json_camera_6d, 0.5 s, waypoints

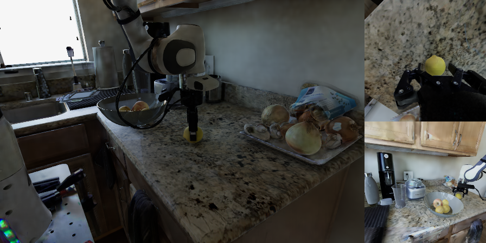R 36 46 749, 4 93 38, 1 -38 93, 88. Camera 345, -4 -93 -37
{"arm": {"position": [0.036, 0.046, 0.749], "rotation": [-0.999, 0.033, 0.029, 0.015, -0.378, 0.926], "gripper": 0.088}}

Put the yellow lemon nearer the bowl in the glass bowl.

{"arm": {"position": [0.040, 0.053, 0.756], "rotation": [-0.999, 0.031, 0.040, 0.025, -0.382, 0.924], "gripper": 0.024}}
